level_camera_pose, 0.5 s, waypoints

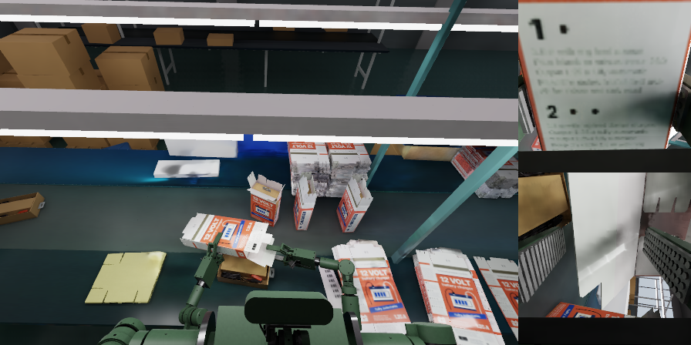R 65 1064 499, -92 25 31, -23 -97 12, 70. L -158 1040 551, 29 5 95, -23 -97 12, 68. Camera 1292, 1 72 69, 100 -1 0
R516766375408525531477403512070 L461760388529505595477403512068

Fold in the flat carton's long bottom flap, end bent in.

R514766375408525531477403512071 L460760388529505595477403512057
